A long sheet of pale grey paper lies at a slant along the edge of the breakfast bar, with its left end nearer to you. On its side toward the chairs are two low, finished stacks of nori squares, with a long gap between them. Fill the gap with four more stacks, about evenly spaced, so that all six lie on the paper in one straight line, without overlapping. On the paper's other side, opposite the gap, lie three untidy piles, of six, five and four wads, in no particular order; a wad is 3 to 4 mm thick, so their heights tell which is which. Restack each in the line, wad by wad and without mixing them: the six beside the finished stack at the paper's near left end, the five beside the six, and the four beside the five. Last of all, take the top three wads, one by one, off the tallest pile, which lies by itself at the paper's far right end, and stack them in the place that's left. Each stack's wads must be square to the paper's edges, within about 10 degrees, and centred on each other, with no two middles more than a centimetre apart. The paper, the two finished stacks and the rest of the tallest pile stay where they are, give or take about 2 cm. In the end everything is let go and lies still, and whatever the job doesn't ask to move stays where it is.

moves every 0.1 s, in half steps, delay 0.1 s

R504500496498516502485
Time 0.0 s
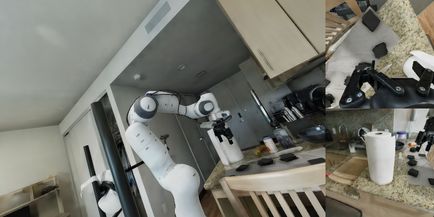C487 R598545472500598518486482597090e492460406

R508500495498532504485
R521502486496546504487
R534502478494552504500
R551506468492556503500
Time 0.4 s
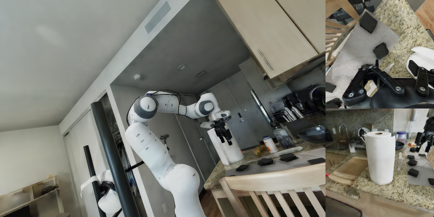C487 R599545471501598517501483598075e492460406

R565510463492556503500
R577516458492556503500
R584524456492556505500
R586532456492556505500
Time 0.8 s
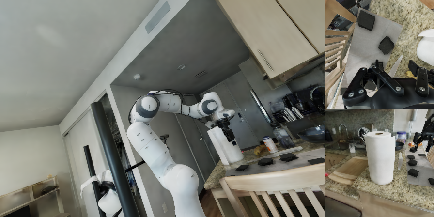C487 R606547466503599514528485595075e496460408

R585540458492556505500
R581548460492556505500
R577554464494556506500
R571562467494556506500
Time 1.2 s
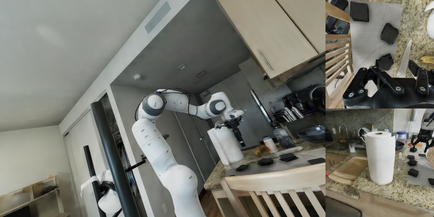C487 R617554459504599511554489584075e504460411

R567566469494556506500
R558572474492556505500
R552574478492554505500
R539554487494540504500
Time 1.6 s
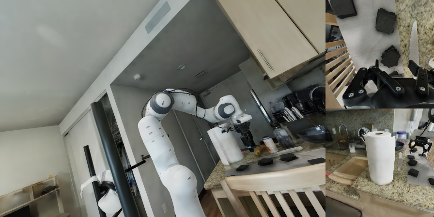C487 R624564454503600507575493565075e514461413

R531548492494538502500
R525540494496536502500
R521536494496534502500
R517534493496536502500
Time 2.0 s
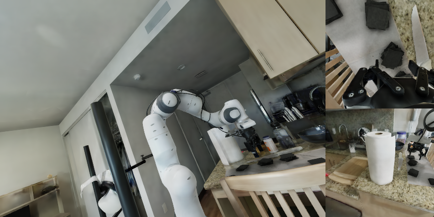C487 R628573453502600505587496550075e520462415

R515530493494534502500
R512524495494532502500
R512518497496526502500
R512516499496532502500
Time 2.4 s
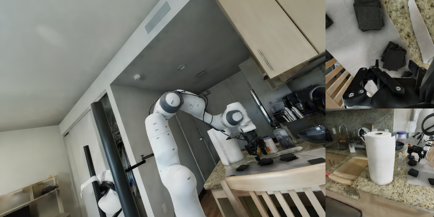C487 R628578452501600503594498535075e524463416

R512514499496538502500
R512512499496534502500
R512510499496524502500
R512508501496512500500
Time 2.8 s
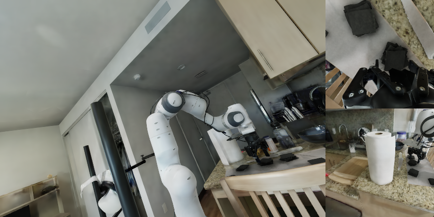C487 R628580452500600501598500519075e525463416

R510504501496506500500
R510500501
R510498503
R510496501
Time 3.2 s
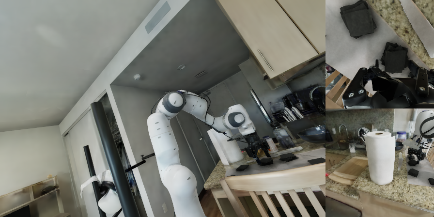C487 R629582452500600501599500516075e526464416

R510496501
R508498501
R504500500
hold
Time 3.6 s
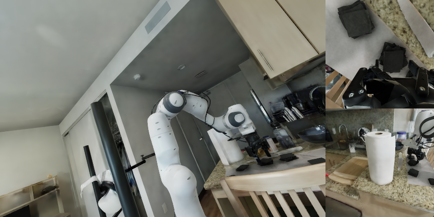C487 R630581452501600500599499515075e527464416

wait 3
R498498498
R496498498
R496498498
hold
hold
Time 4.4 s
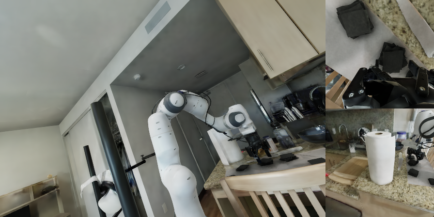C487 R630581452500600500599500515075e527464417

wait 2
R498498500502494500500
R500498500502488500500
R500498500502488500460
R500498500502490500460
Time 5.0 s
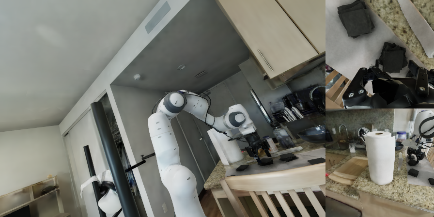C487 R630581452500600499599500517073e527464417

R498498500502494500463
R498498500502496500474
R498498502502496500484
R498502500502496500492
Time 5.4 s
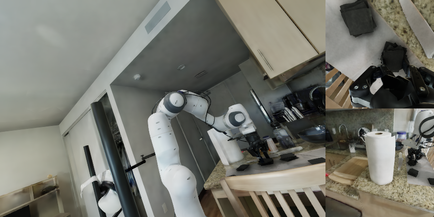C487 R630581452500600499598500519043e527464417

R498494500502496500492
R498484500502498500492
R478474498502484500490
R458466497502468500490
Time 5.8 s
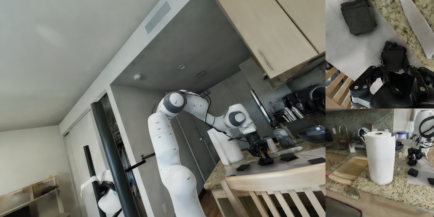C487 R630581452500600499598500521043e527464416

R428468495502458500490
R404474491502456500490
R402480491502464500490
R395486488502466498490
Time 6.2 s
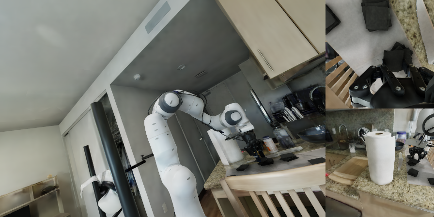C487 R623577451499600499592501540043e520462415

R391490488502466498490
R385494487504466498490
R382500489504464498490
R384502491504462496490
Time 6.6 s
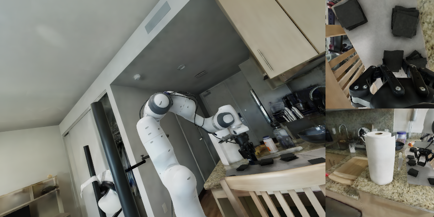C487 R610577449498600498583502556043e509460413

R394504492504464496490
R412512495506464494490
R430518497506466494490
R444522500508470495490
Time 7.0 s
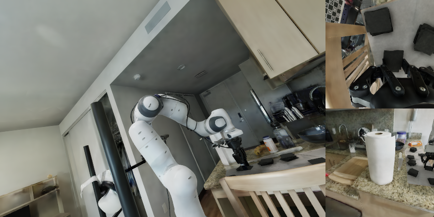C487 R596578447498600497571504571043e497460410

R458520501508476497490
R472520504508476497490
R483518507508476497490
R489518507508476497490
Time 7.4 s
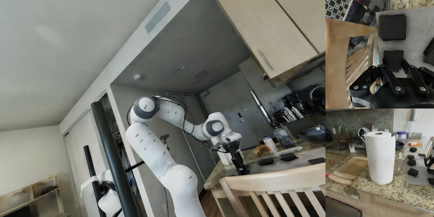C487 R590581446498600497560504580043e493460409

R491520509506476496490
R493516510506482496490
R497518510506488496490
R499518508506494496490
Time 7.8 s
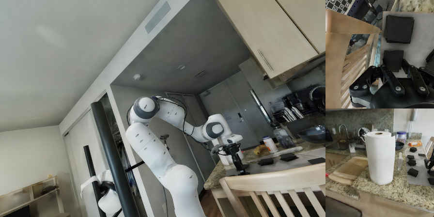C487 R589583446498600497552503586043e493460408

R501516508506498496490
R501512508506500496490
R501510510
R501508510
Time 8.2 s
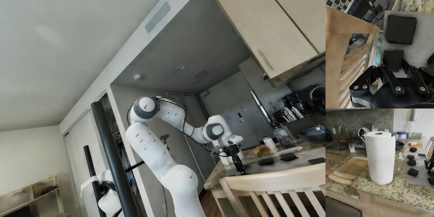C487 R589585445499600498550502587043e493460408

R501508510
R501506510
R499506508
R500504506
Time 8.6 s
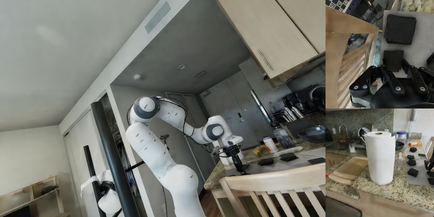C487 R589585446500600499549501587043e493460408

R500502504
hold
hold
hold
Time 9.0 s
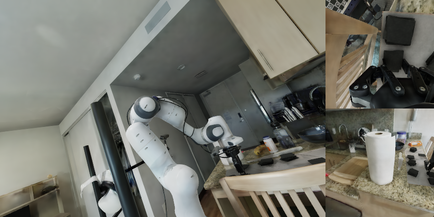C487 R589586447500600500550499587043e493460407

hold
R500500500500500500531
R500500500500500500531
R500492500500500500530
R500486500498500500520
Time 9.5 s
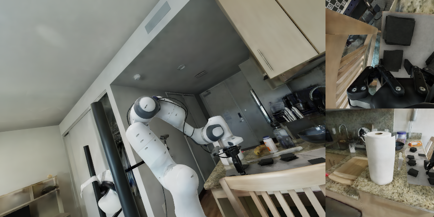C487 R589586447500600501550499587059e493460407

R510470501498504500510
R520454502498510500500
R546446505498516502500
R566446505498520502500
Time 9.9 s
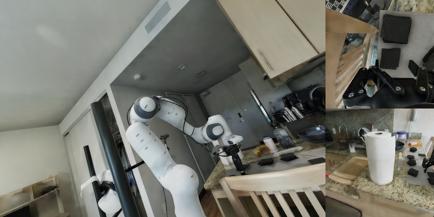C487 R591583448501600501551498586074e494460407

R560460503498518504500
R572478501496516506500
R582492502496518506500
R584498504496516506500
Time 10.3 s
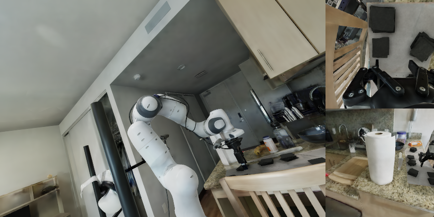C487 R600577449503600502556496583074e497460409

R592502505496518506500
R598502505494518506500
R594502503494516506500
R592502503494516506500
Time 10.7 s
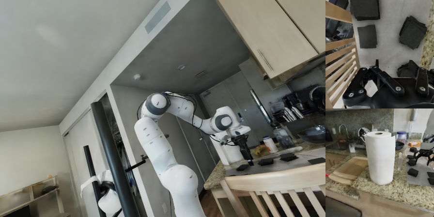C487 R612577452502600503561496579074e508460412

R586504500492516505500
R578502500492516505500
R566504499492516505500
R556504496492516505500
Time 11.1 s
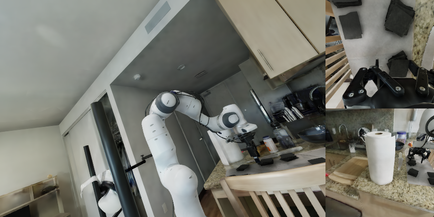C487 R623578453502600503566496575074e519462415

R547504493492514503500
R539504493494512504500
R525500490494510504500
R519502489494512504500
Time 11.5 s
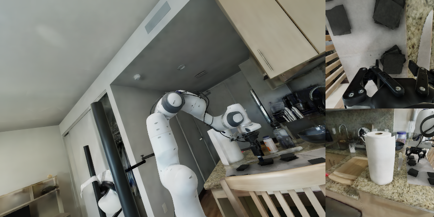C487 R629580454501600503570497572074e525463417

R513506489494514504500
R511508491494514504500
R509510491494512504500
R509510491494508502500
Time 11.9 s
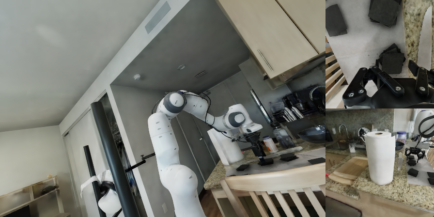C487 R630581454501600503573498568074e527464417

R509506491494506502500
R509500491494506500500
R511496491494504500500
R511494491494504500500
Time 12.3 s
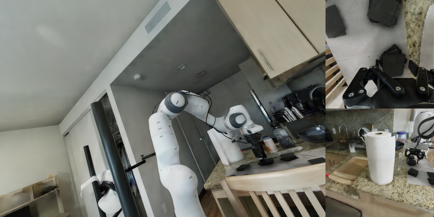C487 R630583454500600503574499567074e529465417

R511494491494504500500
R509496491494504500500
R507496490494504500500
R502498494
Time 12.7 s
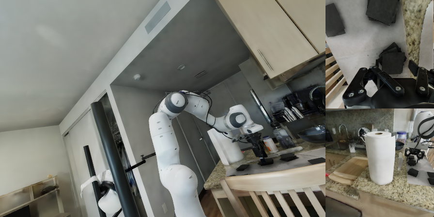C487 R631582454501600501575499567074e529465417

hold
hold
R496500502
hold
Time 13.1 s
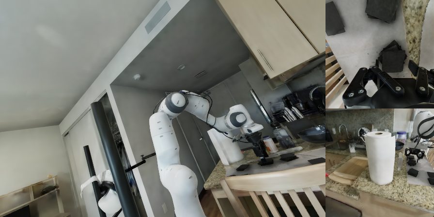C487 R632582453500600500575500566074e529465417

hold
hold
hold
R500500500500500500467
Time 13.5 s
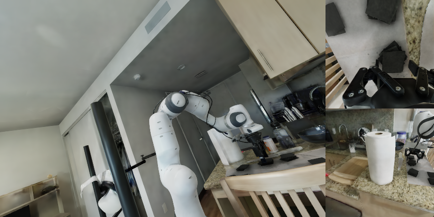C487 R631582453500600500575500566074e529465417

R500500500500500500467
R500500500500500500469
R500500500500500500480
R500500500500500500490
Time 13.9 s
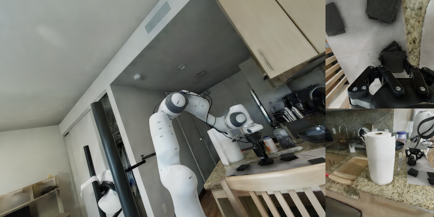C487 R631582453500600500575500566050e529465417

R500500500502500500492
R500492500502500500492
R500482500502500500492
R480472498502494500490
R458462495502488500490
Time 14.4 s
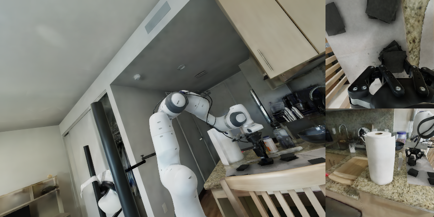C487 R632582453500600499575500566049e529465417

R429464491502484500490
R405468485502484500490
R399476482502486498490
R389482482502486498490
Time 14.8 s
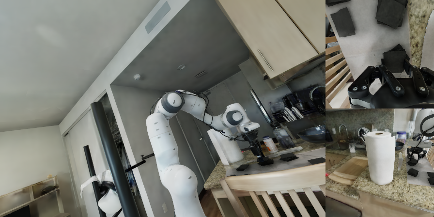C487 R627579453499600499572502569049e525463416

R385486481504486498490
R379490481504486498490
R403492487506488496490
R402494491506488496490
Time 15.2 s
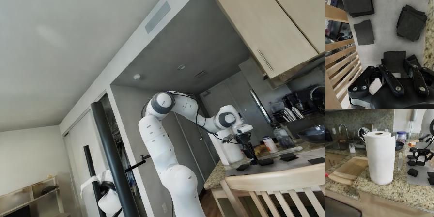C487 R612577449498600497568504573049e512460413

R400496492508486497490
R400500494508486497490
R406506495508486495490
R418510496508486495490
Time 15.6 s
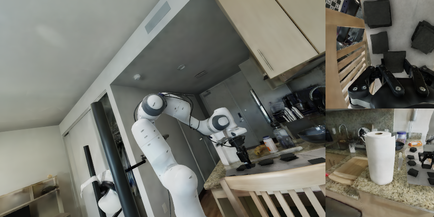C487 R600578447498600496565505576049e501460411

R432512499508486495490
R446512502510488495490
R459516507510488495490
R471516508510488495490
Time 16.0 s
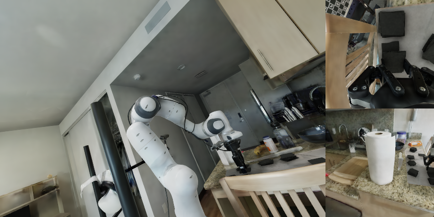C487 R592580445498600496561505579049e494460408

R479518510508488495490
R483518511508490497490
R485514511508492497490
R489516511508494497490
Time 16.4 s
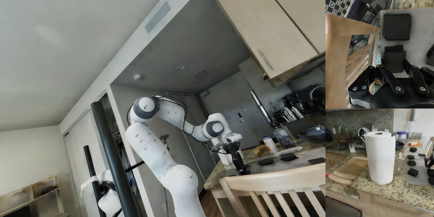C487 R590582445498600496558504582049e493460408

R491518513508494497490
R493514514508494497490
R493512514508496497490
R495508514508496497490
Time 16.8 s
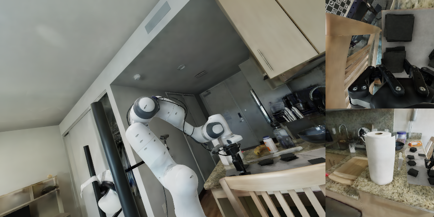C487 R589584444499600496557504582049e493460408

R495506514508496497490
R495506514508496499490
R495506514508496499490
R493504512508498499490
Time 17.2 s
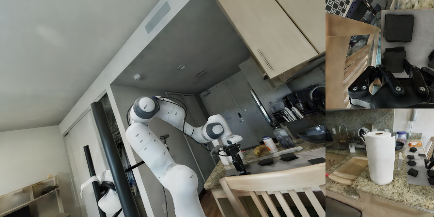C487 R589584445499600497556503583049e493460408

R496502506
hold
hold
R500496498
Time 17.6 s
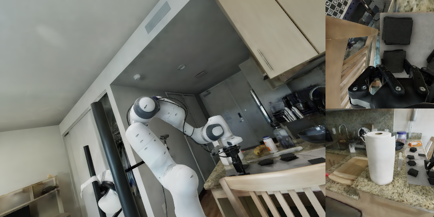C487 R589585446500600500556500583049e493460407

R498496498
R498496500
hold
hold
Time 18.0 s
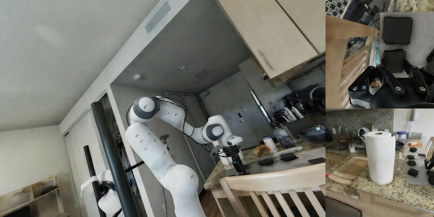C487 R589585446500600500556500583049e492460407

hold
hold
hold
hold
R500500500498500500525
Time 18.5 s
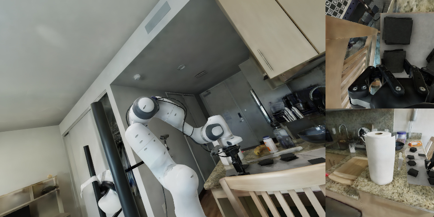C487 R589585446500600501556499583049e492460407

R500500500498500500525
R500492500498500500525
R500482500498500500515
R518468503498494500505
